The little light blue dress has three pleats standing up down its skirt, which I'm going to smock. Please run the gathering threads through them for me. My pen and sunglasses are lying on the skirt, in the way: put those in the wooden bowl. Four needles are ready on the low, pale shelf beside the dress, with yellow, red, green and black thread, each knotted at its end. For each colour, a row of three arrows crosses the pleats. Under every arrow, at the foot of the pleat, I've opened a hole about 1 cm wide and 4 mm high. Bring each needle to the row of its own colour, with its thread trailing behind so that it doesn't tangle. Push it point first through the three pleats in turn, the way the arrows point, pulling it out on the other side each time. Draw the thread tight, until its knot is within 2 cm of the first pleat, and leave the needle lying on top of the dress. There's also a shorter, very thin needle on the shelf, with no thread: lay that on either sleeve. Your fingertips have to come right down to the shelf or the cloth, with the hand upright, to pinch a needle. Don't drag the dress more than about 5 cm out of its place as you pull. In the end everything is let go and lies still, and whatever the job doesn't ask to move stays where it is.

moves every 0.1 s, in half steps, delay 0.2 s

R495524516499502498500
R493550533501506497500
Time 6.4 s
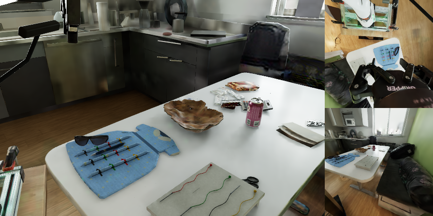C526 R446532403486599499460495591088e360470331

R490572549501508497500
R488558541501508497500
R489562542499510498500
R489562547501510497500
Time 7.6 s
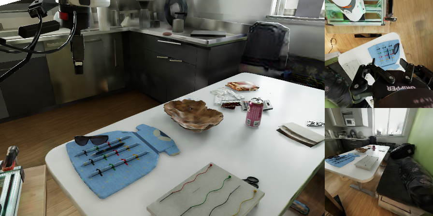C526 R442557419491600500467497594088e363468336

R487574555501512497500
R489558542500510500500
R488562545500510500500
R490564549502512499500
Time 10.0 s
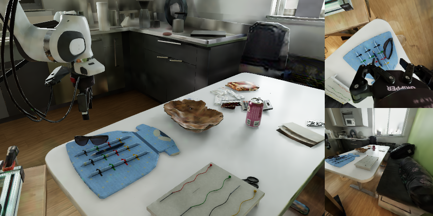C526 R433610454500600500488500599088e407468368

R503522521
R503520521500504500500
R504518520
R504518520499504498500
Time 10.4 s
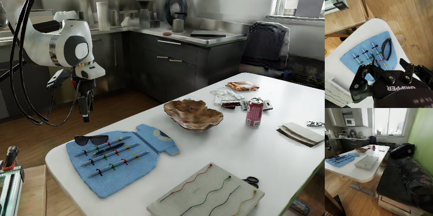C526 R432613456499600500489500599088e412470371

R506514515
R507510512
R507506510
R508502507
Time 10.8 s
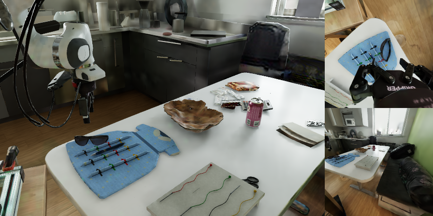C526 R432615458499600500490500600088e414471373

R508502507
R508502507
R506502506
R503502505
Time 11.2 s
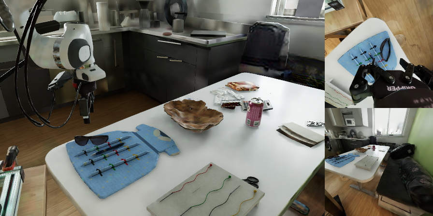C526 R432616458499600500491500600088e415472373

hold
hold
hold
hold
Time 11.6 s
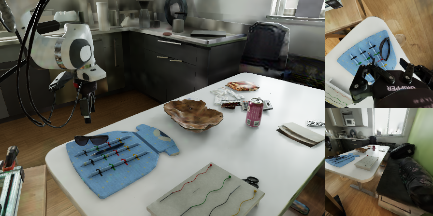C526 R433616459500600500491500600088e416472374

hold
R492528498
R486556499500496500500
R480570502
R480582502
R484586504
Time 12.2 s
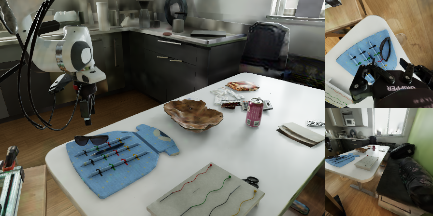C526 R432620459501600499490501600088e417473376

R490586507
R494586510
R497572511
R498556513
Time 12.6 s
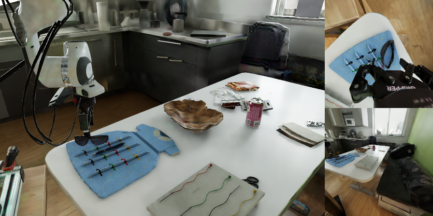C526 R430632458501600499489501599088e423479383

R500536512
R500522512
R500508512
R499502510
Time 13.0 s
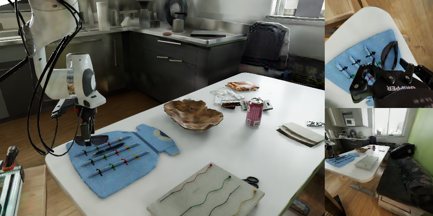C526 R430641458500600498489502599088e427485388

R499498507503498501460
R498498505503498501460
R498498505503498501460
R498498505503498501460
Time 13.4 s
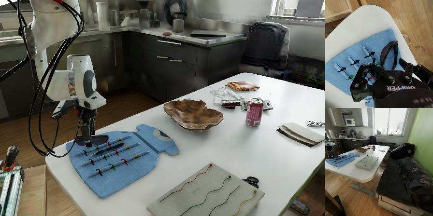C526 R430642459500600499489501599080e427486389

R498498505503498501460
R499498503502498499460
R498500501500498500460
R499500498500500500460
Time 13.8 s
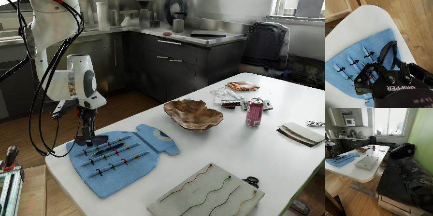C526 R430642459500600499489501599060e427486389

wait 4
R509456504504504498490
R519414510509508495490
R535376518512512493490
R548350517514512492490
R570360516511512492490
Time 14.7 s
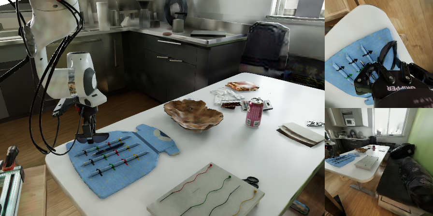C526 R432638462501600503491497600060e426484387

R588380516509512491490
R589420517507512492490
R586452524506510494490
R580474529504510498490
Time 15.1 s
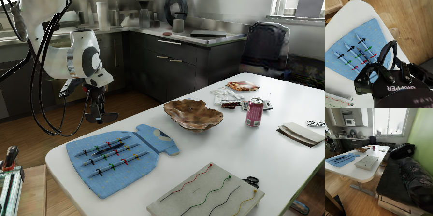C526 R443619469506599512497488599060e421476379

R581488536504510498490
R585496543504508500490
R585502547504508500490
R587504551506508499490
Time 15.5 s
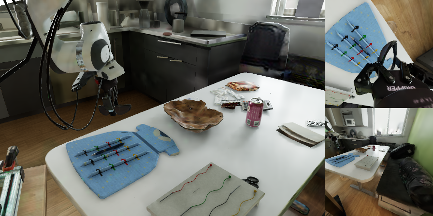C526 R456613473510598516502483599060e422476378

R588504552506508499490
R587504555507506496490
R588504557507506496490
R586502558507506496490
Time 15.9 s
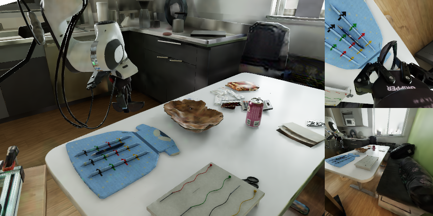C526 R469613479513597520507479598060e427480380

R587502560509506495490
R590502560509506495490
R590502560509506495490
R590502560509506495490
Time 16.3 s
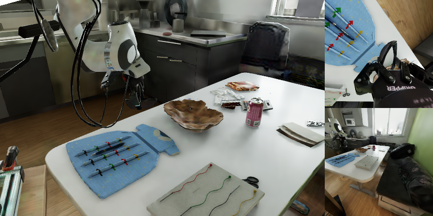C526 R481612486516596523511475596060e432485384

R591502562509506495490
R591502562509506495490
R591502562509506495490
R593502563510506497490
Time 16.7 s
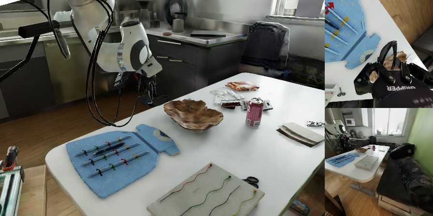C526 R494612493520594527514470594060e437491387

R593504563510508497490
R593504563510508497490
R593512561508508498490
R591520562508508498490
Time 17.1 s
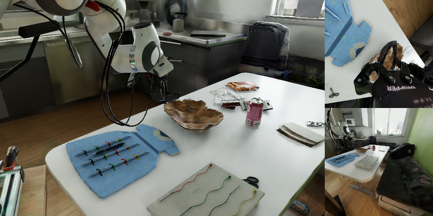C526 R507611500524592532516464592060e441499390

R590526560509510500490
R584542559509510500490
R581554556509510500490
R574558553509508500490
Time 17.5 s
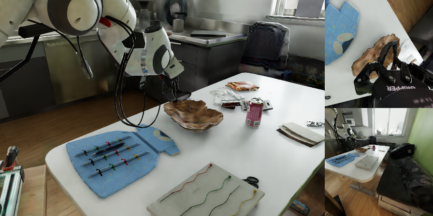C526 R519613507528589535519459589060e445509394

R557546542507506501490
R547542536507506501490
R540536531507506501490
R535532527506506499490
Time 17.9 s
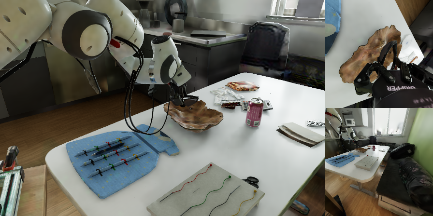C526 R528621512530588537521456587060e448522399

R531528524504506500490
R528524521505506502490
R527518520505506502490
R525516516505506502490
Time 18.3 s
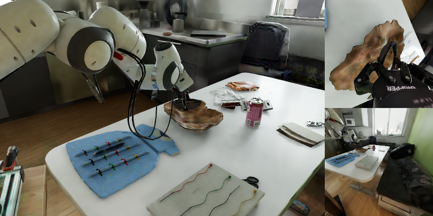C526 R531627515532587538522454586060e449531401

R523514513505504502490
R522514511505504502490
R522514511504504503490
R519508510
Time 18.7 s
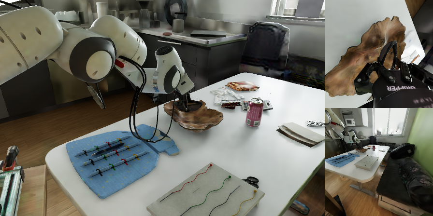C526 R533630516533586539523453585060e449536402

R514504508
R510502506
R509500504
R510498501
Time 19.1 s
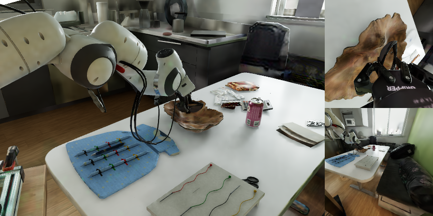C526 R534631517534585540523451584060e449539402

R510498501
R509498500
R504500500
hold
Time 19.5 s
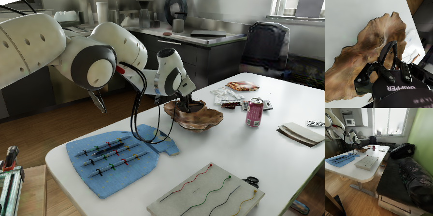C526 R535631518533585540524451584060e449540402

hold
hold
hold
hold
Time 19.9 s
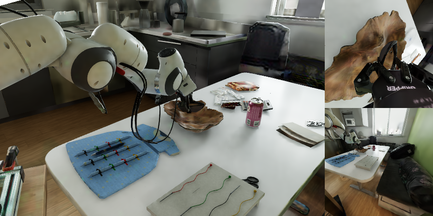C526 R536631518533586540525452584060e449542402

hold
R500504500
R500512500
R500512500
R500516500
R500518500
R501514502
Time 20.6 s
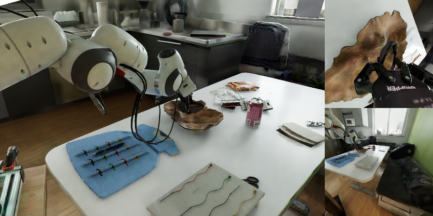C526 R536632518533586540525452584060e449542402

R502516504
R501518502
R499518503
R498524501
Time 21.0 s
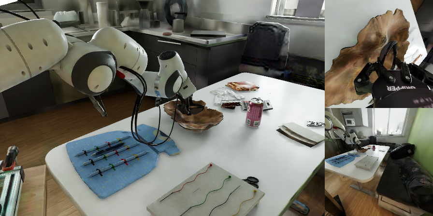C526 R536634518533586540525452584060e448544403

R496528500
R496528500
R500500500
R500500500
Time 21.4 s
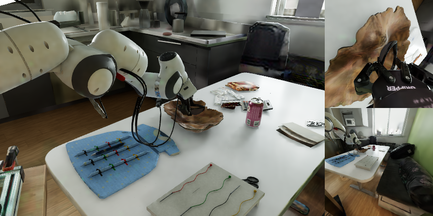C526 R537635518533585540525451584060e448546403

hold
hold
hold
hold
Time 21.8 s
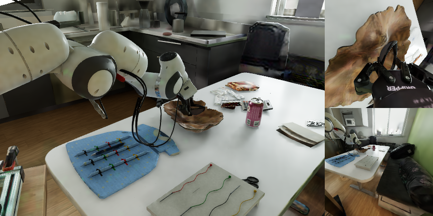C526 R537635518533586540525452584060e448547403

R500500500502502499519
R500500500502502499519
R500500500502502499519
R500500500502502499512
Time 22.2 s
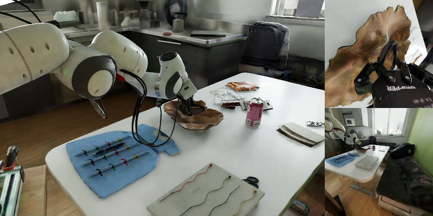C526 R537635518533586540525452584063e448547403

hold
hold
hold
hold
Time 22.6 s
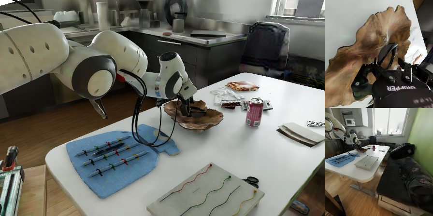C526 R537635518533586540525452584078e448547403

hold
hold
hold
hold
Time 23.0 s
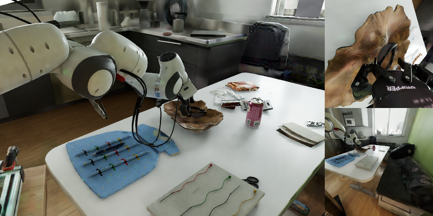C526 R537635518534585540525451583078e448547403

R489472488
R479446475
R470424462
R462408448495498503500
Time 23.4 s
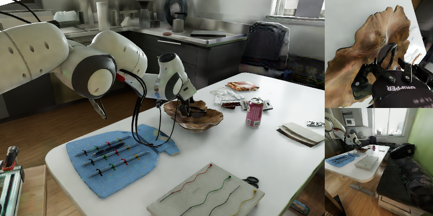C526 R537634518534584541525449583078e448544403

R446414434489490506500
R428426423484482509500
R414438417483476511500
R423456435487476509500
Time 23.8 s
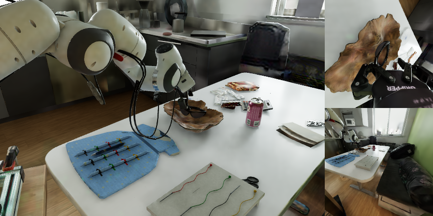C526 R534623515534584542525449583078e449529400

R416466434484474509460
R411472432484470509460
R402474428482466510460
R421476443485472506465
